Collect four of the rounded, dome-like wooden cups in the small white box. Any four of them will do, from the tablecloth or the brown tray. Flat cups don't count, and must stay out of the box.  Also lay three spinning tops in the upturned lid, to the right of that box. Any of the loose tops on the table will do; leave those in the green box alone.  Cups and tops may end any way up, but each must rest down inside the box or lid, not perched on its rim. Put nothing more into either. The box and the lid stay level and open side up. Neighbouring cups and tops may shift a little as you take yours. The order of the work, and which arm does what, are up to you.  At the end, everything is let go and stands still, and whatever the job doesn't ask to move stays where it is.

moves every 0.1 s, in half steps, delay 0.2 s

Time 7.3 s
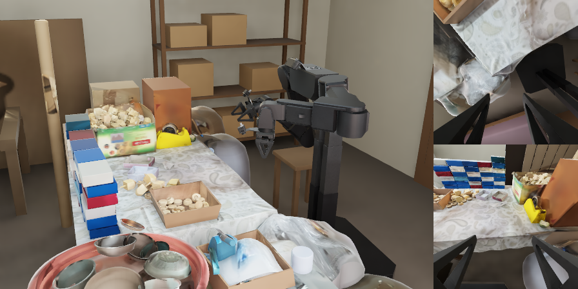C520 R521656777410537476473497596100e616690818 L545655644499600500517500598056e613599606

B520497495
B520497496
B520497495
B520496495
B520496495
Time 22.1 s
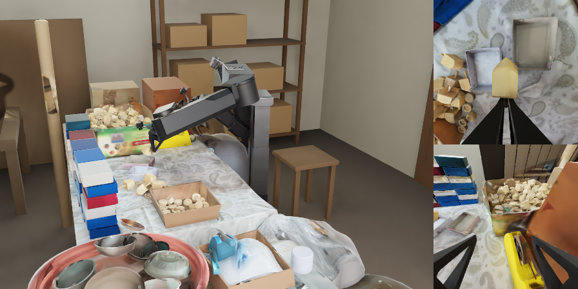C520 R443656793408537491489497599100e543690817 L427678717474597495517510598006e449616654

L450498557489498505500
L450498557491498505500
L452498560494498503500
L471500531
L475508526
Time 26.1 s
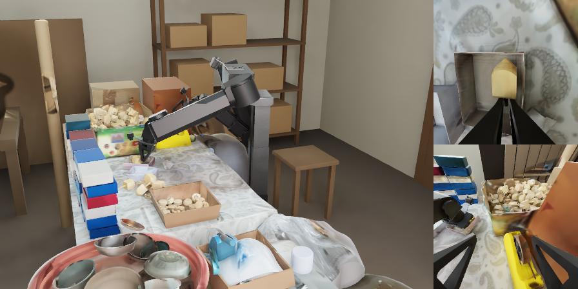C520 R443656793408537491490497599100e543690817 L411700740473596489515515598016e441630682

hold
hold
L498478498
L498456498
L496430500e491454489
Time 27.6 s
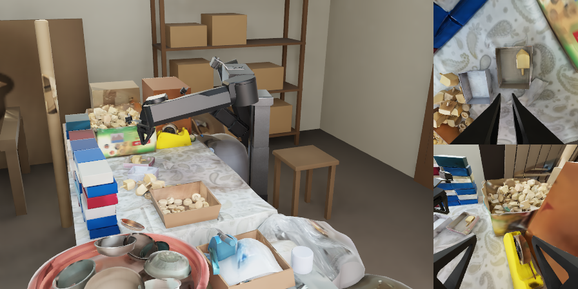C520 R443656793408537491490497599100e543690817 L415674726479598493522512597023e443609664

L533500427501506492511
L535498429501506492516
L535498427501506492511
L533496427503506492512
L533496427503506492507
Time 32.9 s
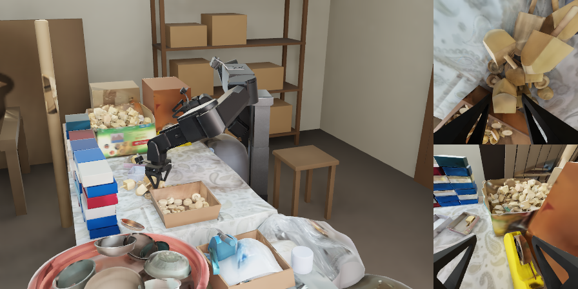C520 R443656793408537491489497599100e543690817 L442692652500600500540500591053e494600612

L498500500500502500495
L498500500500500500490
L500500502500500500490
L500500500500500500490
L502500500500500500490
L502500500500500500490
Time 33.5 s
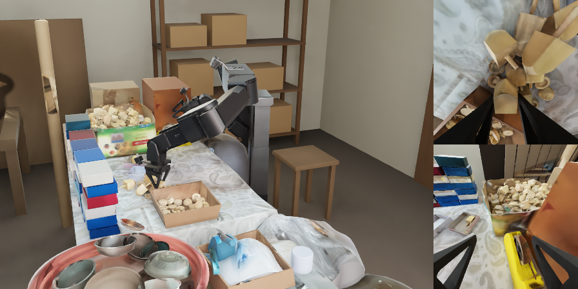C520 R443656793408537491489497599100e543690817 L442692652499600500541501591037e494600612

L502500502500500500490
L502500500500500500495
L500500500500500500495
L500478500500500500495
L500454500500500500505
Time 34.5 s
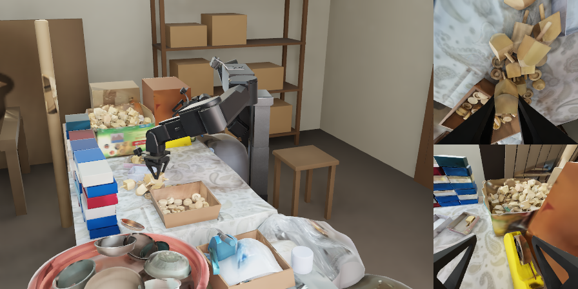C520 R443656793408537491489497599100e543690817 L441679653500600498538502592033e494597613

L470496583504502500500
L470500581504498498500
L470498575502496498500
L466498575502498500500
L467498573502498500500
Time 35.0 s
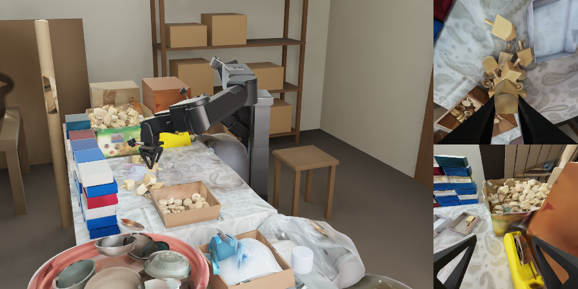C520 R443656793408537491489497599100e543690817 L433677669500600499533501594033e482598619

L467500569502494500500
L463500569502494500500
L463500569502494500500
L461500567502492500500
L463500567502492500500
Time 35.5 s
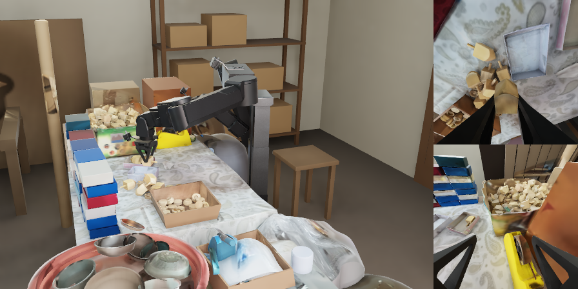C520 R443656793408537491489497599100e543690817 L425677686500600499529501596033e467600630

L461500567502494500500
L463500569502494500500
L461500569502492500500e452500564
L463500569502492498500e455500564
L457496564500492502500
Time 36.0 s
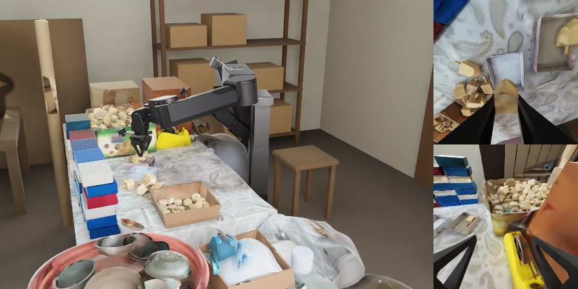C520 R443656793408537491489497599100e543690817 L417677703500600500524500597033e454602643

L458494562500492502500
L459494566502492500500
L459496568502492500500
L461496567502492500500
L476500540502494498500
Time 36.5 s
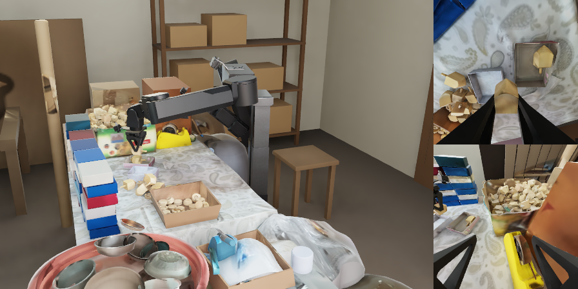C520 R443656793408537491489497599100e543690817 L408677719498600499519501598033e445603658

L481512532
L481520530
L479524530
L489512527
L493516511e494502516
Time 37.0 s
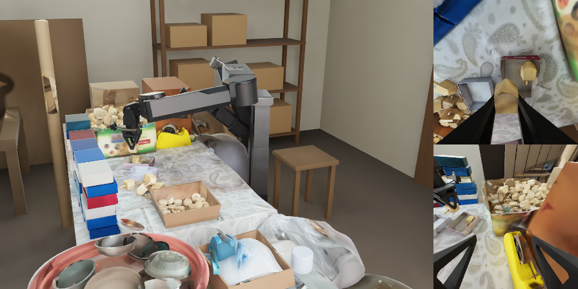C520 R443656793408537491490497599100e543690817 L403680728499600499517501599033e441605668

L494520501e497504508
L494522495
L496518504
L500520504
L500520504
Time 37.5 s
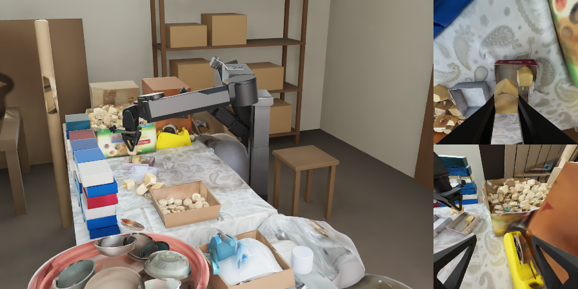C520 R443656793408537491490497599100e543690817 L402683730499600500517500599033e440607672

L498518502
L498518504
L498512502
L498506502
L496502502
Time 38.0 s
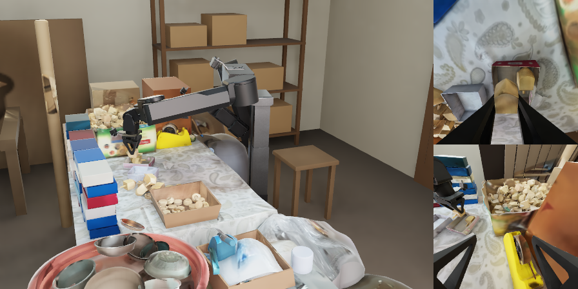C520 R443656793408537491490497599100e543690817 L403687730500600500517500599033e440609673

L496502502
L496502502
hold
hold
hold
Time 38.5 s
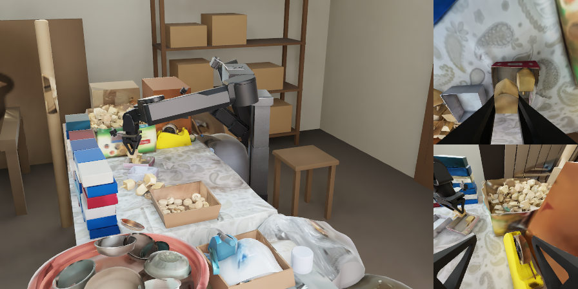C520 R443656793408537491490497599100e543690817 L402687730500600500516500599033e440610673

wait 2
L500510500
L500522498
L502534498
L502538498
L500538496
L500534496
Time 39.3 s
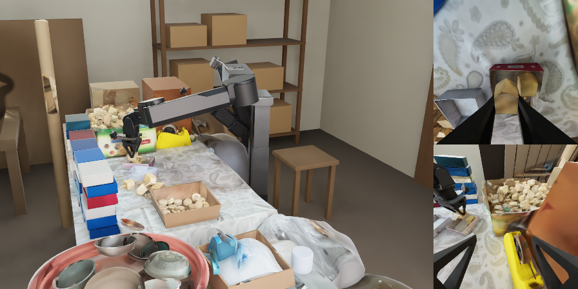C520 R443656793408537491490497599100e543690817 L402692730499600500517500599033e440613673

L500528496
L500522498
L500512498
L500506498
L498500498500500500514
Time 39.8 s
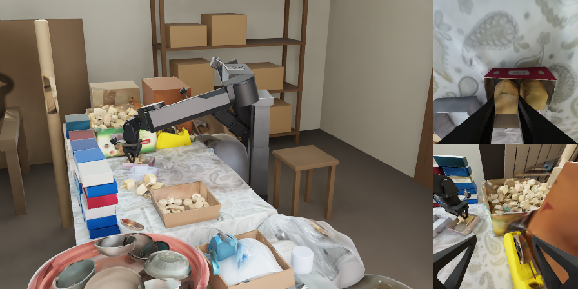C520 R443656793408537491490497599100e543690817 L402698730500600500516500599033e440617674

L500500498500500500508
hold
hold
hold
hold
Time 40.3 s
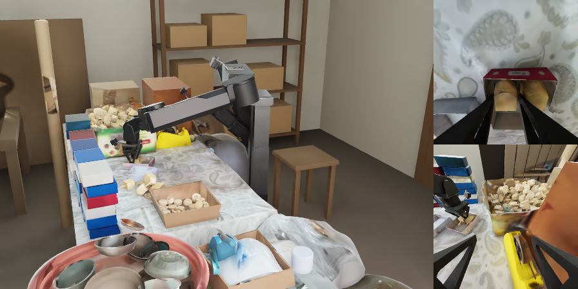C520 R443656793408537491490497599100e543690817 L402699730500600500517500599041e440616674

hold
L500480498
L500458500
L500434502500504502500
L498420502499506506500
L507422491499510508500e505454468
L513428485499516508500e510456461
L523438472499518508500
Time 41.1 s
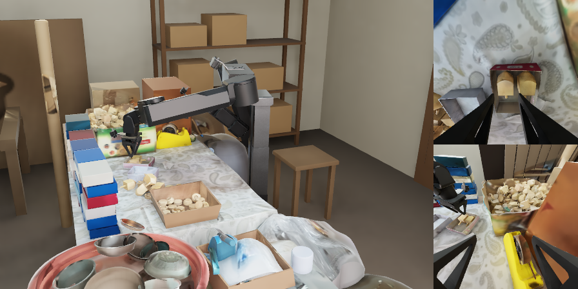C520 R443656793408537491490497599100e543690817 L402686730497600498520503598041e440609671

L526440462497518510500
L533456451497518510500
L541472446497518510500
L546488440497518508506
L546492440497520508506
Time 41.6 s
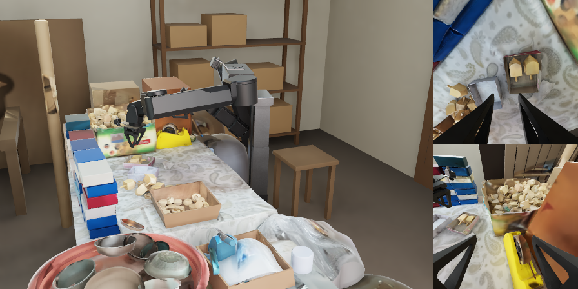C520 R443656793408537491490497599100e543690817 L407674720488599497532507594041e445600659

L544494440497520510507
L544494442497518510500
L546496442497518508500
L546496442495518508500
L546496440495516508500
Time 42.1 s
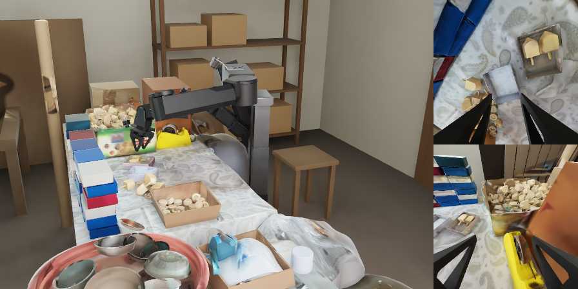C520 R443656793408537491490497599100e543690817 L416674705479598497546513588049e455597643

L544494442497518510500e558496435
L544496440497518508500e565500434
L550500441499514506500
L548502440497514508500
L550500443497516506500
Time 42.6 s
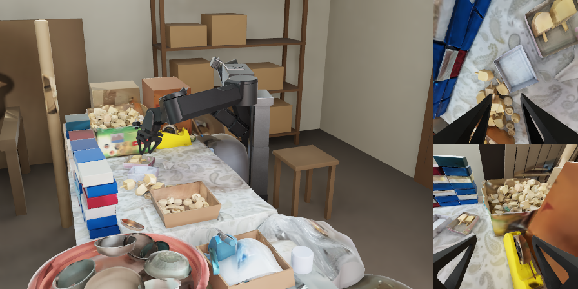C520 R443656793408537491490497599100e543690817 L425673690469595497557521580049e469595629

L544494442497516508500
L542494442497514508500e590508444
L528496464500506504500e562516464
L521512470
L516518477
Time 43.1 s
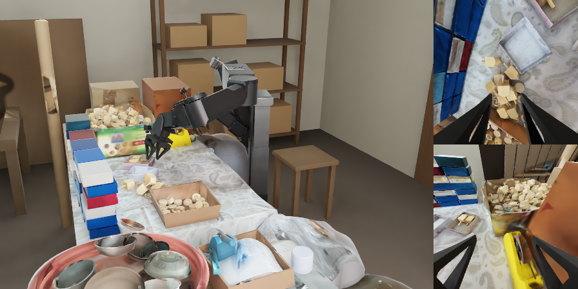C520 R443656793408537491490497599100e543690817 L434673675463593498564527572049e485595617

L515520469
L511526473
L500528484e507522495
L493524489e500524498
L491518493
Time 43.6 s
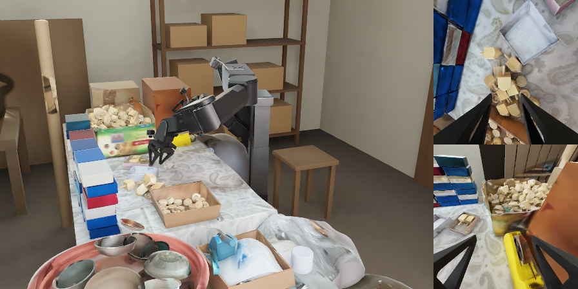C520 R443656793408537491489497599100e543690817 L436678672463593500566526571049e491597614

L489512493
L491514493
L492516495
L492516497
L494510499
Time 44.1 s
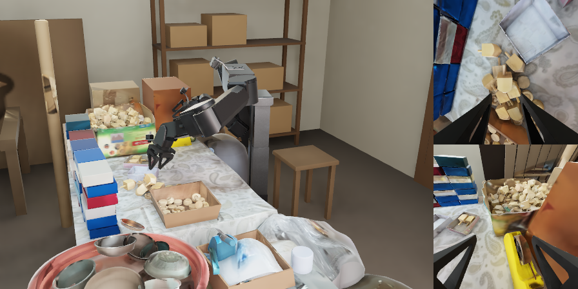C520 R443656793408537491489497599100e543690817 L435681670463593499564526572049e491600614

L496504498
L496502498
L496504498
L496502498
hold
hold
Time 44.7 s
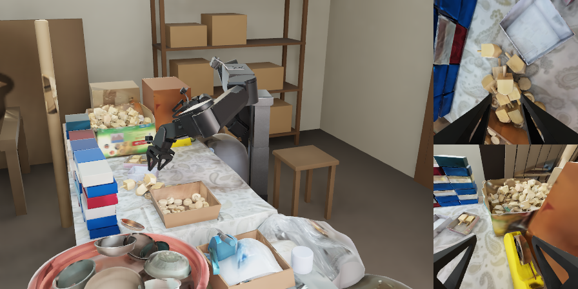C520 R443656793408537491489497599100e543690817 L435682670463593499564526572049e490601614

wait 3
L498512500
L494520499
L490530499496500500500
L486534497
L490536499
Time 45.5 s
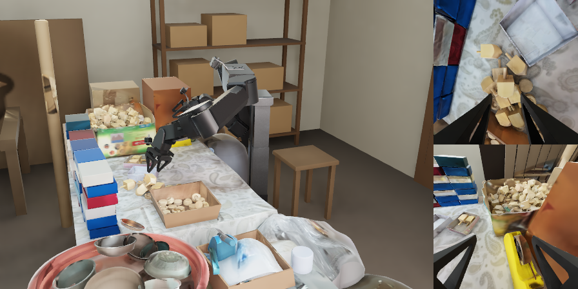C520 R443656793408537491489497599100e543690817 L433685670463593499565527571049e488602615

L490534495
L493526493
L494522495e498520502
L496510496e502516498
L498504498
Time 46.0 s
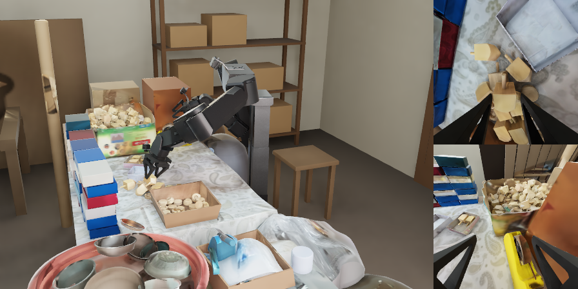C520 R443656793408537491489497599100e543690817 L431692670463593498565528571049e484606617

L496496498
L494496497
L496496498500500500495
L496496498500500500495
L496496498500498502490
L498498498500498502490
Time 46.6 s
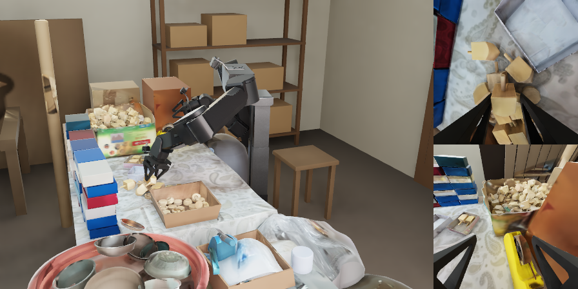C520 R443656793408537491489497599100e543690817 L431693670464593498565527571044e485607617

L500498500500500500490
L500498502500502500490
L500500500500500500490
L500498500500500500495
L500498500500500500495
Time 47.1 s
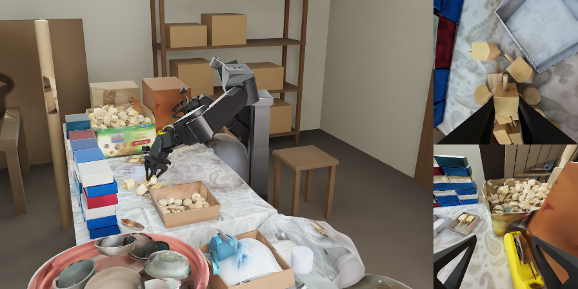C520 R443656793408537491489497599100e543690817 L431693670463593498565527571033e485607616

L500478502500500500495
L500458502500500500505
L497436510504498500500
L503430510504494496500
L497438528505490494500
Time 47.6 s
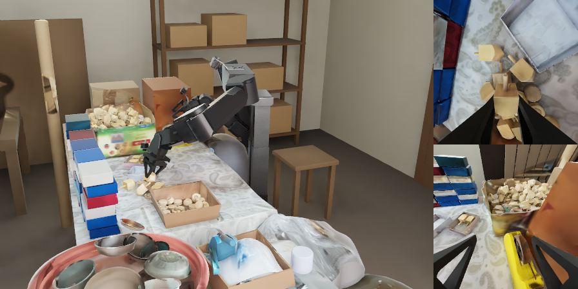C520 R443656793408537491489497599100e543690817 L430687670464593497564527572032e484605617

L491448547505488494500
L487470569505490492500
L484484585507492493500e434522540
L486496583507490491500e431528543
L490508577507486487500
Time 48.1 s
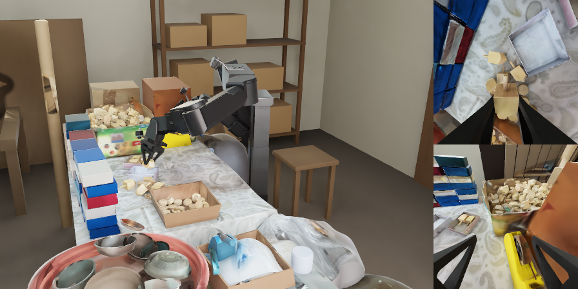C520 R443656793408537491489497599100e543690817 L427675678470595494555522581032e479602620

L489510573505486486500
L481506572505484490500
L481508570505484490500
L483510571505486486500
L483510569505484488500
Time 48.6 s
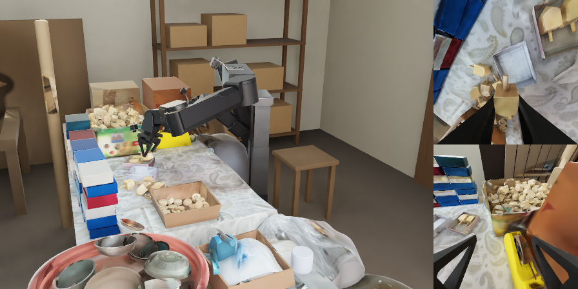C520 R443656793408537491489497599100e543690817 L423675696480598496544513589032e463606633

L479508568503482490500e445500569
L485508571505484486500e449496571
L473500566501486492500
L472498564503482492500
L475502568505482490500
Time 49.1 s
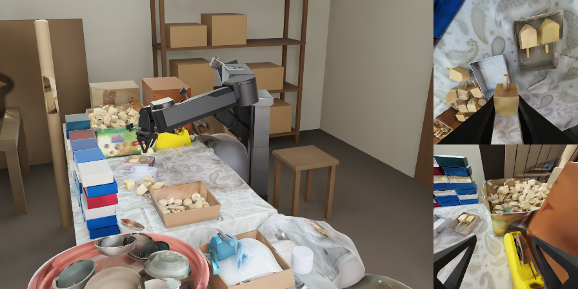C520 R443656793408537491489497599100e543690817 L420677713491600497531506595032e450608649

L479504570505482490500
L483510567503482486500e469500571
L492510541503490490500e479490546
L481514528
L484520525
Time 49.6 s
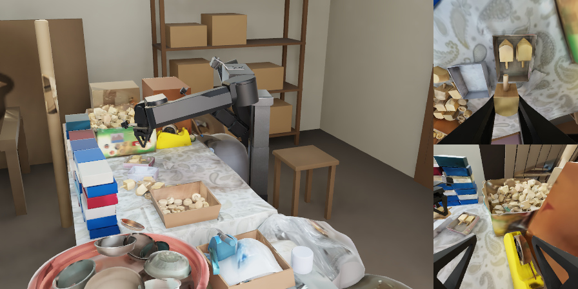C520 R443656793408537491489497599100e543690817 L416677730500600501519499598033e443609663

L487530527
L502526524
L505530509
L500530498
L500534496e499510508
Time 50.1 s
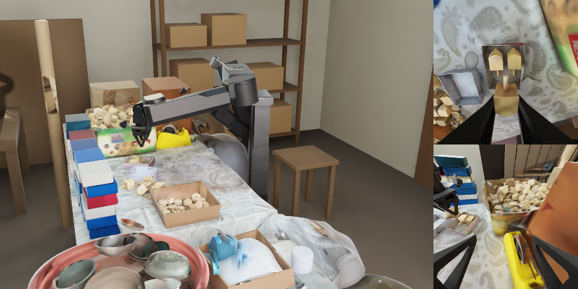C520 R443656793408537491490497599100e543690817 L413679734498600501518500598033e440610670

L502530498e497508508
L504524498
L502522504
L502526504
L504526504
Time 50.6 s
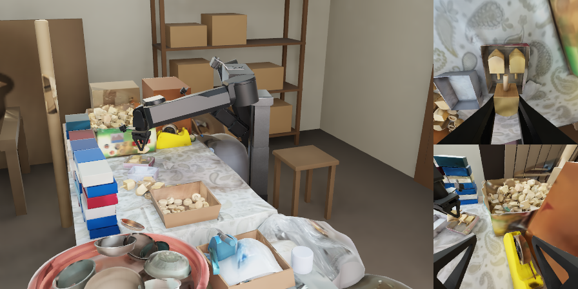C520 R443656793408537491490497599100e543690817 L413683734499600500517500599033e440612670

L502518502
L502512500
L502510500
L504510500
L504510502
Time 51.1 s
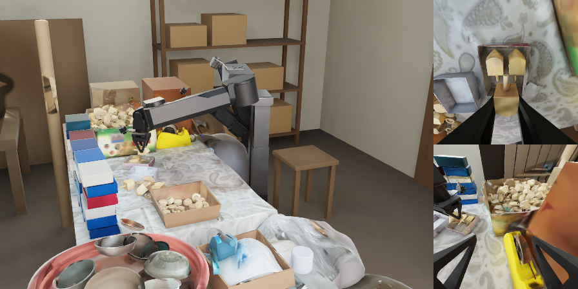C520 R443656793408537491490497599100e543690817 L413686734499600500517500599033e440613671

L504508502
L502506502
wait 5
L500512500
L502522500
L506536499
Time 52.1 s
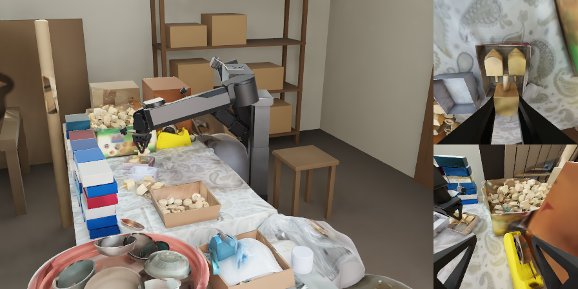C520 R443656793408537491490497599100e543690817 L413687734499600500517500599033e440615672

L506540501
L504540500
L502536500
L502528498
L500522498
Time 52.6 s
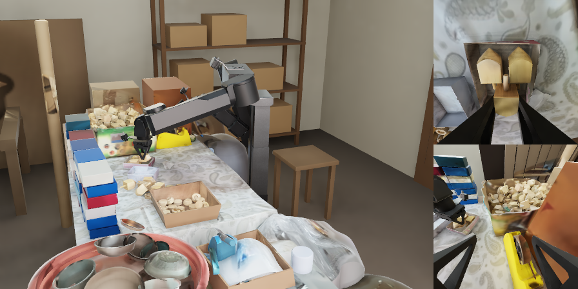C520 R443656793408537491490497599100e543690817 L414696734499600500517500598032e441620672

L502514500
L504510500
L502500500500498500514
L500498500500498500509
L500498502500500500505
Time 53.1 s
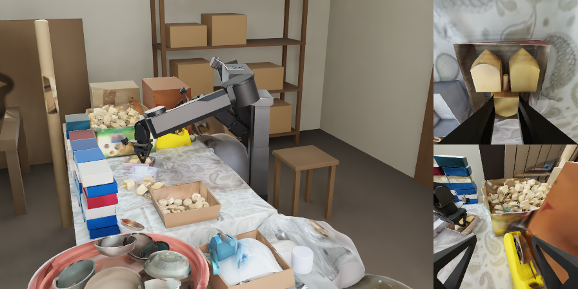C520 R443656793408537491490497599100e543690817 L414699734499600500517500599036e441623673

hold
hold
hold
L500478500
L500456500
L500432500502504500500
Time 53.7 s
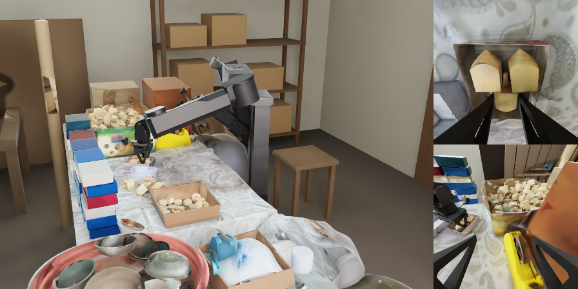C520 R443656793408537491490497599100e543690817 L414699734500600499516501599042e441621672

L502420498502506500500
L516430481502508502500
L528446459502510502500e516464443
L544472442502510498500
L546486440502512500500
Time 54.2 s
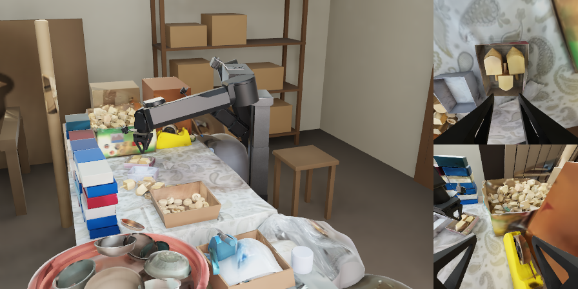C520 R443656793408537491490497599100e543690817 L416684732500600499521501598042e442612668

L548492440500514500500
L548494440500514502500
L548496438500512500500
L550496439500512500500
L548494436500512502505
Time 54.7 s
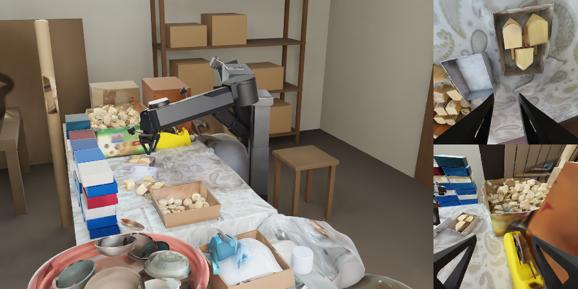C520 R443656793408537491490497599100e543690817 L427683717500600500530500595042e448609652

L550494439500512500505
L550496437500512500500
L548496438500512500500
L550496439498512500500
L548496438498512502500
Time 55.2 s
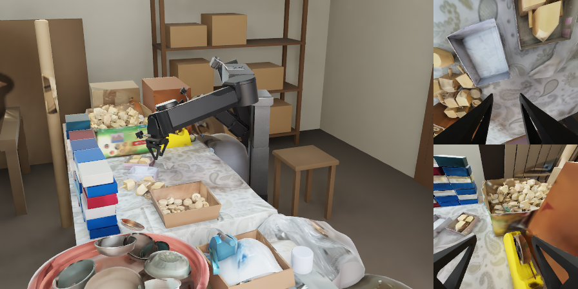C520 R443656793408537491490497599100e543690817 L437683703500600500539500592045e459606637

L550496441500512500500
L550496439500510500500
L548496438500508500500
L550494441500510500500
L550496439500510500500
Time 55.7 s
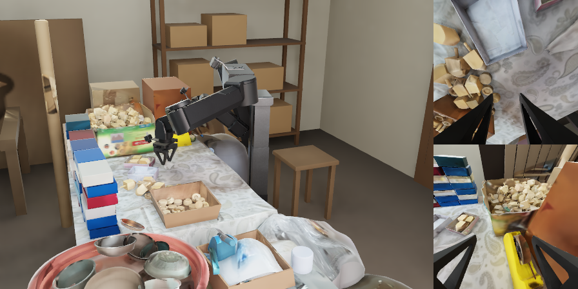C520 R443656793408537491490497599100e543690817 L448683688500600499548500588045e473603625

L550496441500508500500e587494448
L532496463e559500468
L533510473
L530520479
L535524471
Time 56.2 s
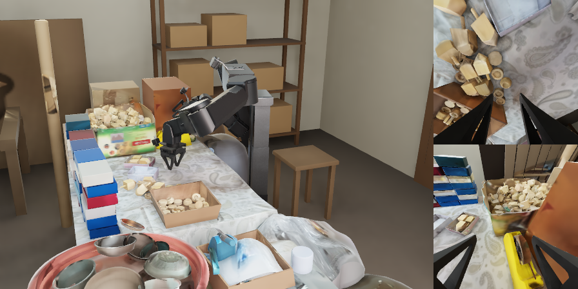C520 R443656793408537491489497599100e543690817 L455682676498600499553502585045e488601615

L526516478
L515516493
L508522499
L510526497
L507522493e508520497
